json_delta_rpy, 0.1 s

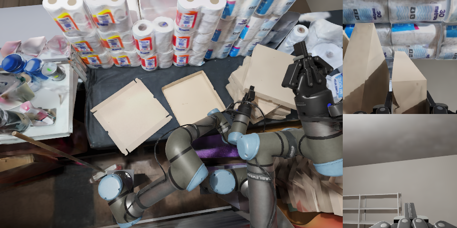R 334 -325 833, 88 30 37, 33 -95 -2, 0. L 481 -482 254, 92 -39 -1, 1 0 100, 40. Camera 67 0 1205, 29 -4 -96, -4 -100 3

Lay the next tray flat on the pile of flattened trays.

{"left": {"position": {"x": 0.0, "y": -0.1, "z": 0.6}, "grip": 0.00}}
